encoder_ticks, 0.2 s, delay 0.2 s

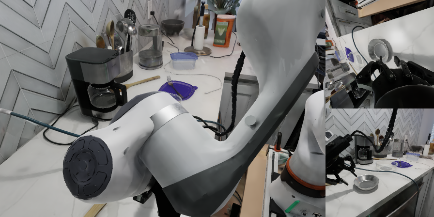R joints 10 10 39 -118 -33 97 59, 389 259 64, 7 -60 -80, -5 80 -60, 47. Camera 225 550 518, 37 -72 -59, -89 -46 1
2167,2160,2494,702,1675,3148,2719,47

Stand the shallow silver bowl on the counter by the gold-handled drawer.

2173,2147,2496,752,1702,3085,2683,87
